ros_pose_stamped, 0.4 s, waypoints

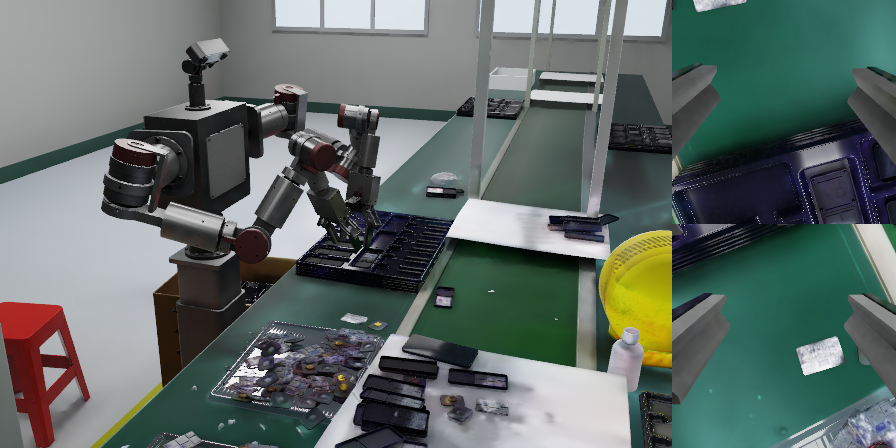R 384 -9 142, 17 46 -87, 92 -39 -2, 65. L 375 80 109, -8 -23 -97, -95 30 0, 70. Camera 937 -1617 820, -32 88 -34, 94 34 0
right_pose: {position: {x: 0.3839, y: -0.0087, z: 0.1422}, orientation: {x: -0.807, y: -0.533, z: -0.207, w: 0.150}}
right_gripper: {position: 0.0651}
left_pose: {position: {x: 0.3748, y: 0.0802, z: 0.1092}, orientation: {x: 0.586, y: -0.801, z: 0.072, w: 0.100}}
left_gripper: {position: 0.0700}

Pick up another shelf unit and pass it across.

right_pose: {position: {x: 0.5535, y: -0.0760, z: 0.1105}, orientation: {x: -0.888, y: -0.345, z: -0.271, w: 0.136}}
right_gripper: {position: 0.0657}
left_pose: {position: {x: 0.3747, y: 0.0802, z: 0.1092}, orientation: {x: 0.586, y: -0.801, z: 0.072, w: 0.100}}
left_gripper: {position: 0.0718}
